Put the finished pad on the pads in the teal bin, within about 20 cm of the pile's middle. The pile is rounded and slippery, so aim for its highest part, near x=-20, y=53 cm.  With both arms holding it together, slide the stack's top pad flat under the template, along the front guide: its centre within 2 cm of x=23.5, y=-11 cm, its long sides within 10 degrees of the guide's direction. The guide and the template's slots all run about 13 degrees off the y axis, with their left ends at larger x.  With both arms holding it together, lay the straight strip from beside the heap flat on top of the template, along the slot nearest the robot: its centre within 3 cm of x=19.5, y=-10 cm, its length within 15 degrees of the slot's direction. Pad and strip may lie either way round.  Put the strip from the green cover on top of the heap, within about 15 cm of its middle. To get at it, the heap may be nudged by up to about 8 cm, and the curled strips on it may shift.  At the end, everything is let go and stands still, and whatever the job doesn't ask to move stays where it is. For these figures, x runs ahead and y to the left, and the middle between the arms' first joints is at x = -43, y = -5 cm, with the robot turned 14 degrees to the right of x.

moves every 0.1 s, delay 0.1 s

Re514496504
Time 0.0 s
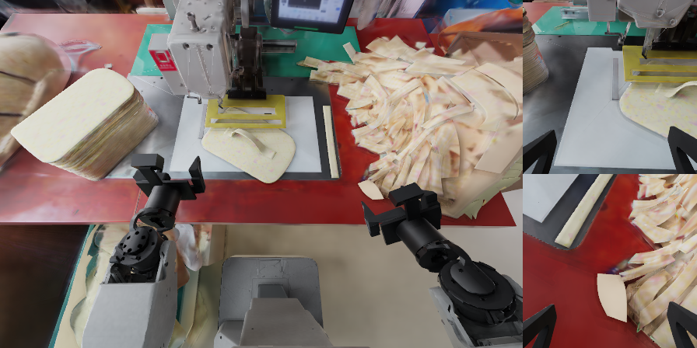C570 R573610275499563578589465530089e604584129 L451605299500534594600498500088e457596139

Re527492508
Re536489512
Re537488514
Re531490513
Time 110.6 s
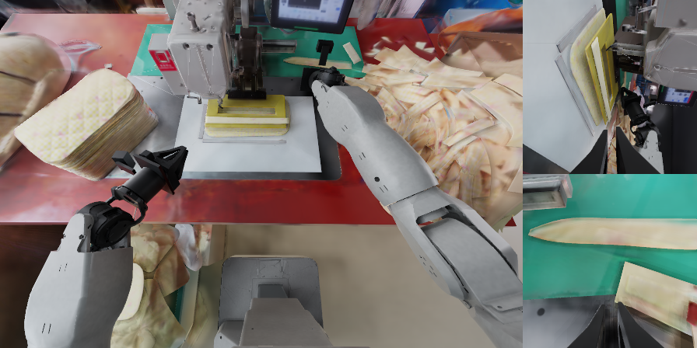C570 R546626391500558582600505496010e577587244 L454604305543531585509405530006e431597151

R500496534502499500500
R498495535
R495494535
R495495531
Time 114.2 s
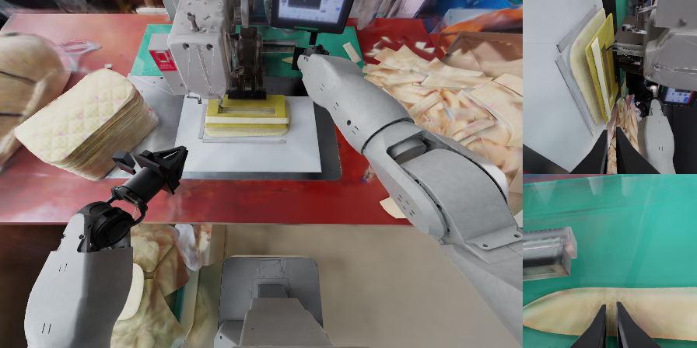C570 R542626413507556582599505488008e560569264 L454604305543531585509405530006e431597151

R497499502
R498499500
R498498501
R498499500
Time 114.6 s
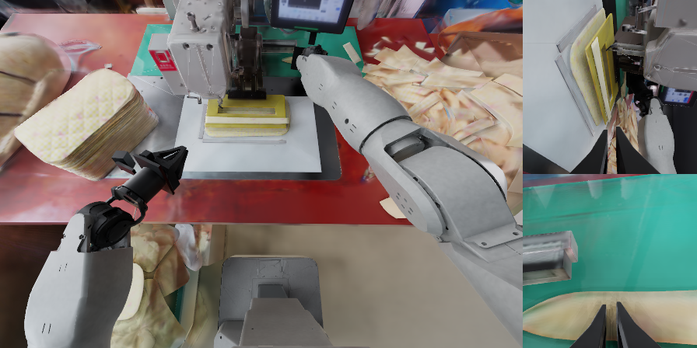C570 R542626413508556582599505488008e560568265 L454604305543531585509405530006e431597151

R498500500
hold
hold
hold
hold
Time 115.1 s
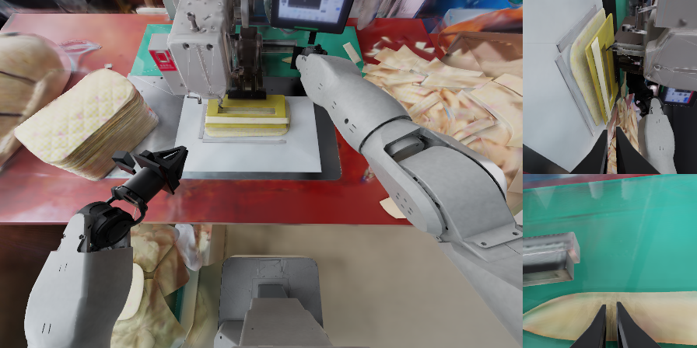C570 R542626413507556583599505488008e560568265 L454604305543531585509405530006e431597151

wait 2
R503499501
R506500501500499500500
R515500502501497500500
R523501503501496500500
R531502504500496499500
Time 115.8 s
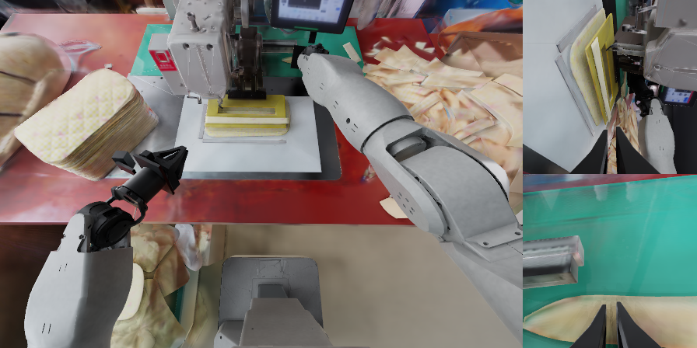C570 R543624414503554584599507492008e562568265 L454604305543531585509405530006e431597151

R533504504500497498500
R527504506500497498500
R521501508500497499500
R514499510
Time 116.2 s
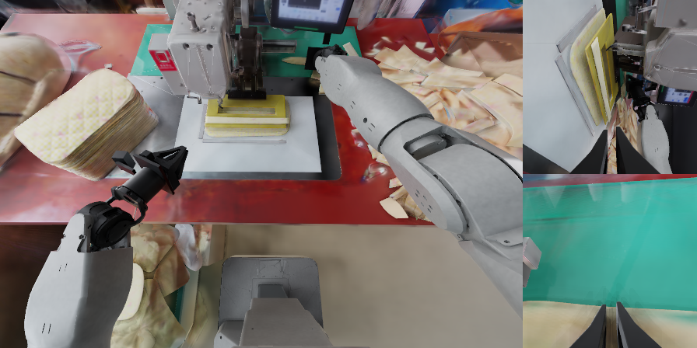C570 R555627416500555584600505496008e567567266 L454604305543531585509405530006e431597151

R510501508499499500500
R504505505
R500506502498499500500
R498507500
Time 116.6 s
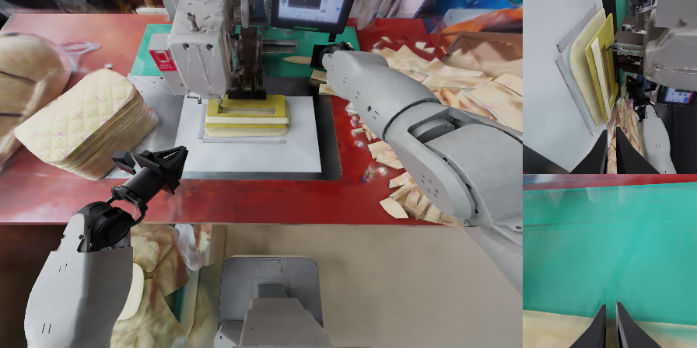C570 R557627418500555584600505497008e565562270 L454604305543531585509405530006e431597151

R498508498497500500500
R497507496497501500500
R496507494497502500500
R494507491497505500500
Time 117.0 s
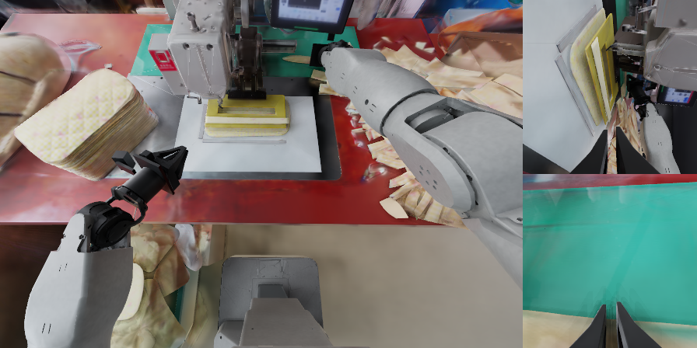C570 R557627419501556583600504496008e563560271 L454604305543531585509405530006e431597151

R491508488496506501500
R488508486496506501500
R487508486496506501500
R491508490497503501500
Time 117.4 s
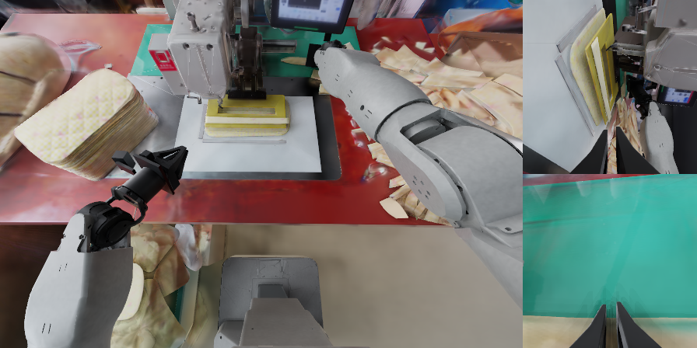C570 R554627416509559580599504486008e563563269 L454604305543531585509405530006e431597151

R491507491497502501500
R495507490496503501500
R494508489496504501500
R495508492498502501500
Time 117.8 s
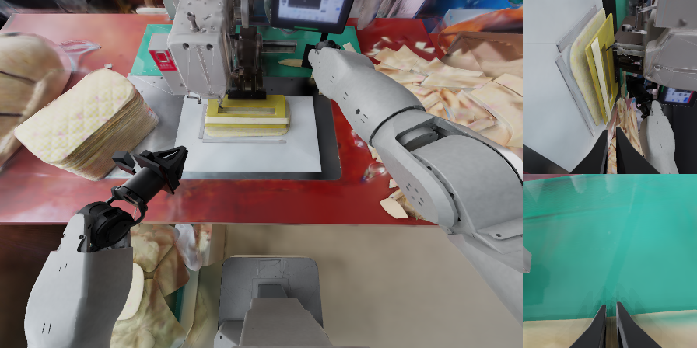C570 R552627414512561578598504482008e562566267 L454604305543531585509405530006e431597151

R493508492498502501500
R494507491497503501500
R495507491497503501500
R495508492497502501500
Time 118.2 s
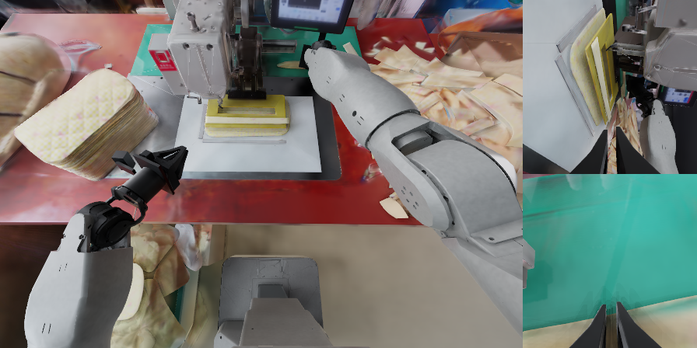C570 R550627412514562577598504479008e561567266 L454604305543531585509405530006e431597151

R497508493498502500500
R498508494
R498508495
R499508496
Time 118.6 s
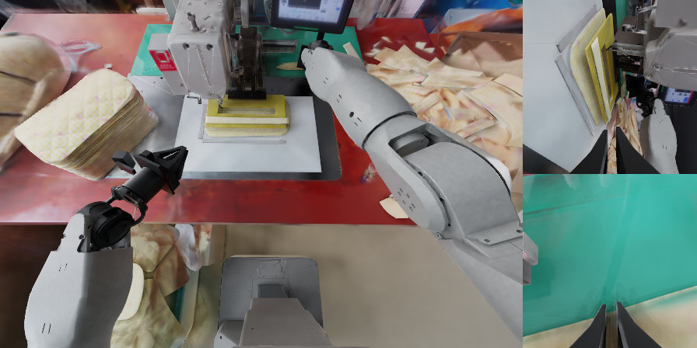C570 R550627411516562577597504477008e560567266 L454604305543531585509405530006e431597151

R499507496
R500507496
R500506496
R499506496
R500505497
R500505497
R500504498
R500504498
R500504498
R500504498
R500503498
R500503498
R500504498
R500504498
R500503498
R500503498
R500503498
R500503498
R500503498
R500502498
R500501499
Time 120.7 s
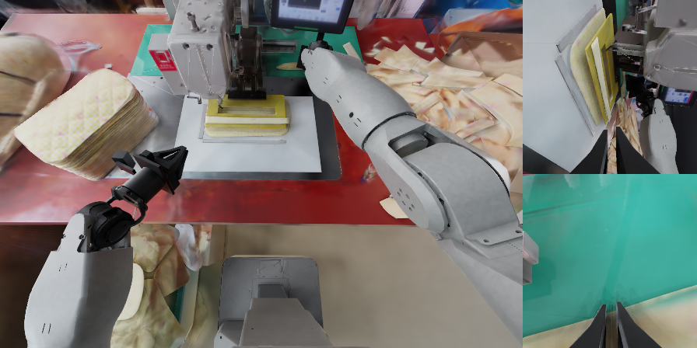C570 R549627411516562577597504477008e560567265 L454604305543531585509405530006e431597151

R500497499500499500500
R500494500
R496493502502498500500
R493491506504498500500
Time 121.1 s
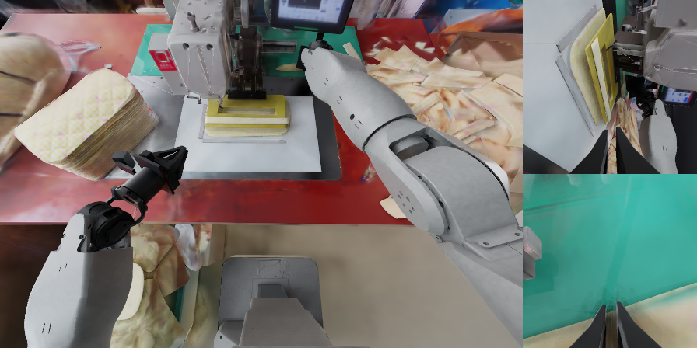C570 R549627410514563576597505478008e560568265 L454604305543531585509405530006e431597151

R486491509505498499500
R479491512507499499500
R477493511506499499500
R477495509505498500500
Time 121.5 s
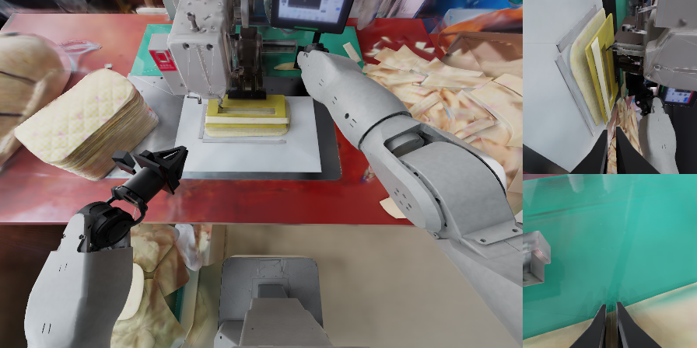C570 R545627413516558580598504478008e557566267 L454604305543531585509405530006e431597151

R485498507503498500500
R492501505
R495502502
R496503499
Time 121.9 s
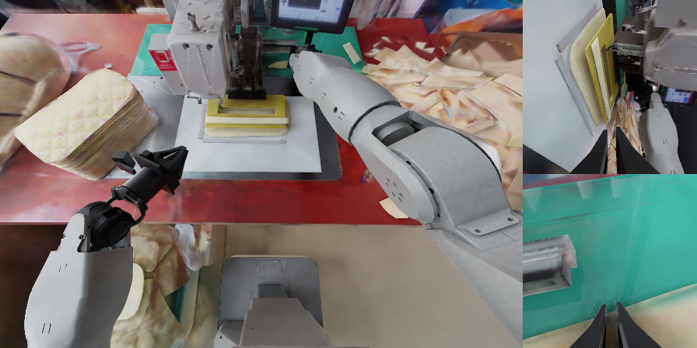C570 R541627415515556581598504479008e553563268 L454604305543531585509405530006e431597151

R496502495501501500500
R496502491501502500500
R495503488501503500500
R497503487501504500500
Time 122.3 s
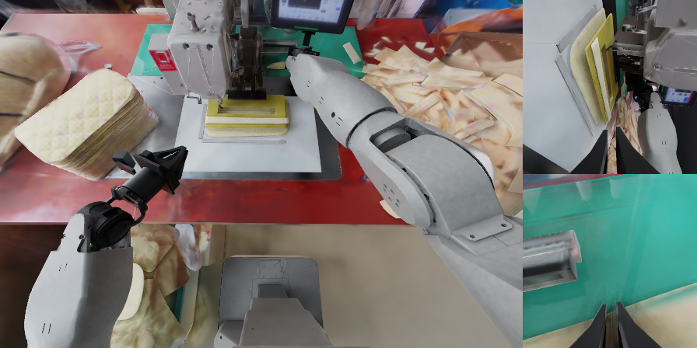C570 R539627412517555582597505477008e553566266 L454604305543531585509405530006e431597151

R499503487500503500500e512516489
R500503487500502500500e514515489
R503502489
R505503490
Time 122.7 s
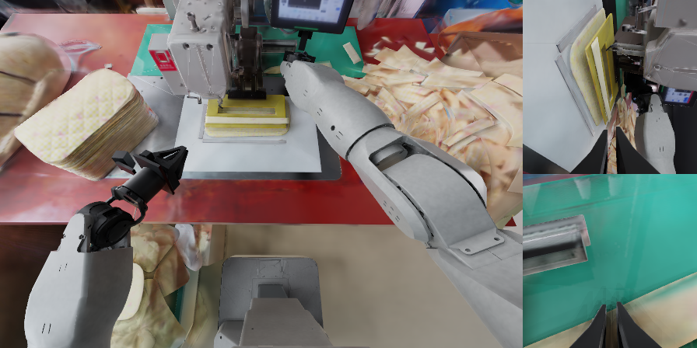C570 R537627407518555582597505475008e556571262 L454604305543531585509405530006e431597151

R505503492500502500500
R505502492
R504502492
R505503493
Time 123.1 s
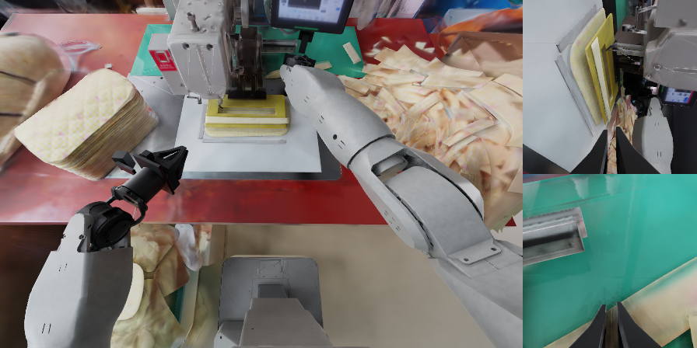C570 R536627405519555582596506474008e558575259 L454604305543531585509405530006e431597151

R505503495
R505502495
R505502497
R505503498
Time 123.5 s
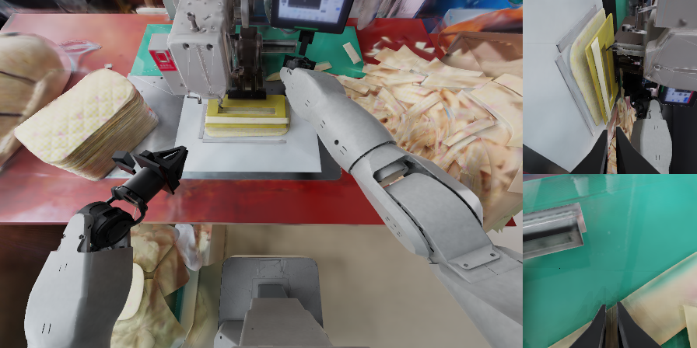C570 R536627403519555582596506474008e559576257 L454604305543531585509405530006e431597151

R505502499
R505502499
R505502500
R505502500
R505502499
R505502499
R505502499
R505502499
R505502500
R505502500
R505502499
R505502500
R506501500
R507500501
R508499501
R511498503499499499500
R514498505
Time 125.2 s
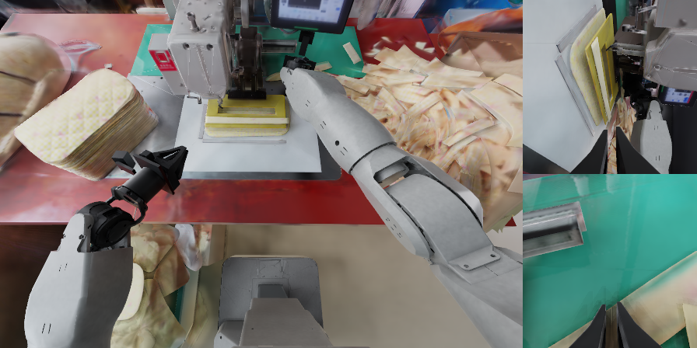C570 R536627403518555581597506475009e559577257 L454604305543531585509405530006e431597151

R517498507500499499500
R520497508500499499500
R523497509
R525497509500500498500
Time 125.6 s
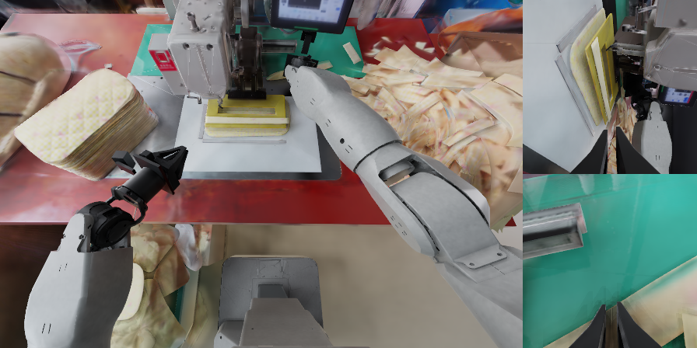C570 R538627405514556582597507479009e561576258 L454604305543531585509405530006e431597151

R525497509499500498500
R526497510498500498500
R526497510497500498500
R527497510497501498500
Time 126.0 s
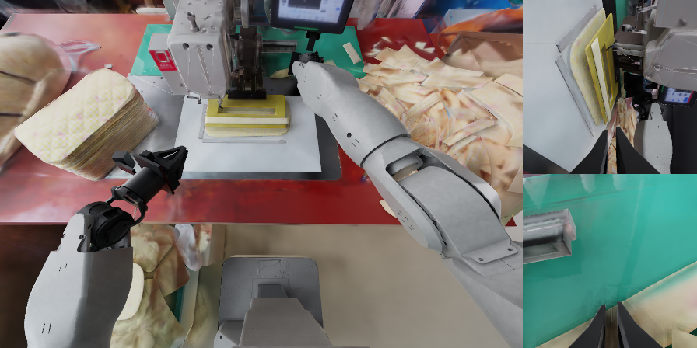C570 R542627407511559580598507482009e563574260 L454604305543531585509405530006e431597151

R527497509497501498500
R526497508498501498500
R523496506
R521495505499502498500
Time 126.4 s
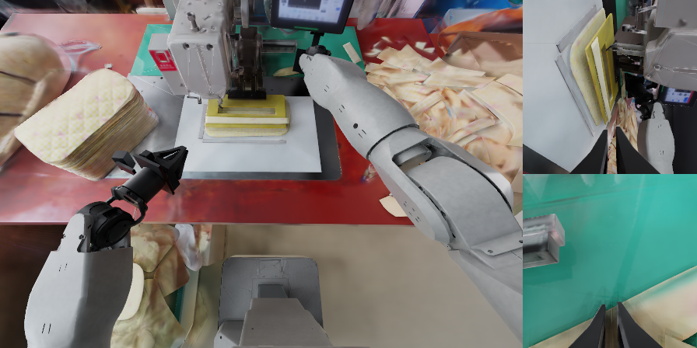C570 R545627408509562578598507483009e565571262 L454604305543531585509405530006e431597151

R518492504499502498500
R515489504500502498500
R514487504502503498500
R512485505503502498500
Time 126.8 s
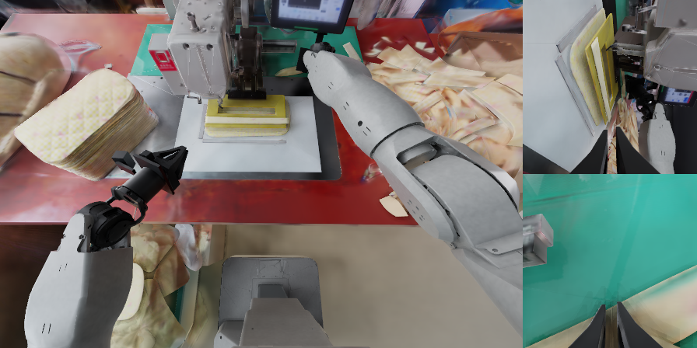C570 R548627408510564576598506482009e566571262 L454604305543531585509405530006e431597151

R508485506503501498500
R506485507503501499500
R500485508503502499500
R494485509503502499500
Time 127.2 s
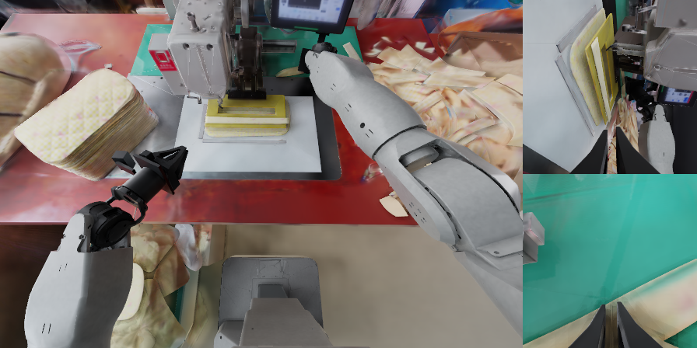C570 R549627407511565576598505481009e566572262 L454604305543531585509405530006e431597151

R487485509503502499500
R483485509504502500500
R482484509504500501500
R480485509504499501500
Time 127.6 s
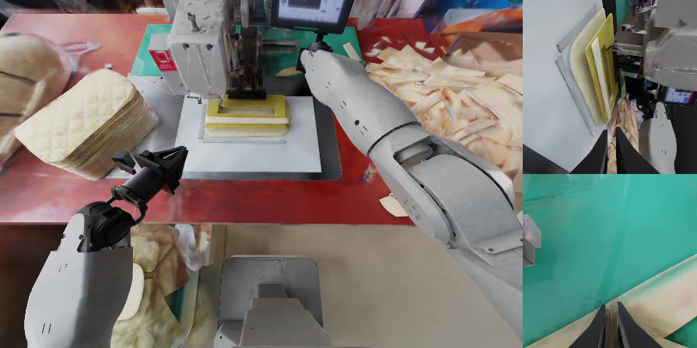C570 R547627407516564575597503477009e563571263 L454604305543531585509405530006e431597151

R480485509503499501500
R481485509503500501500
R481485508503499501500
R483485508504499501500
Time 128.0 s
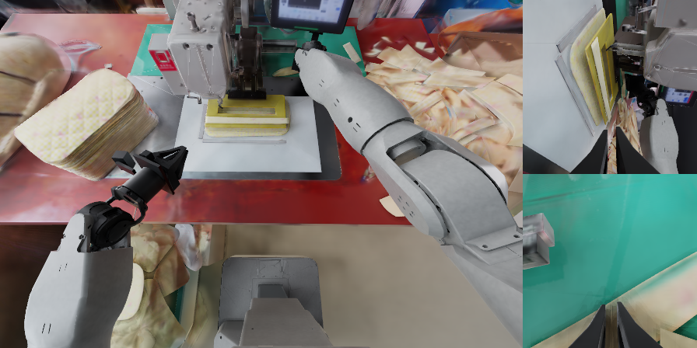C570 R544627408516565574597503476009e560569264 L454604305543531585509405530006e431597151

R485485508504499501500
R487485508504500501500
R490485508503500500500
R493485508503500500500
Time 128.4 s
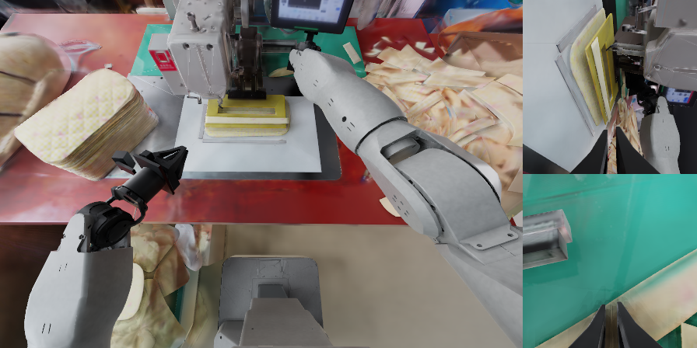C570 R540627408516565575597503476009e558569264 L454604305543531585509405530006e431597151

R495485509504499501500
R496485509504499501500
R497485508504500500500
R498485508504500500500
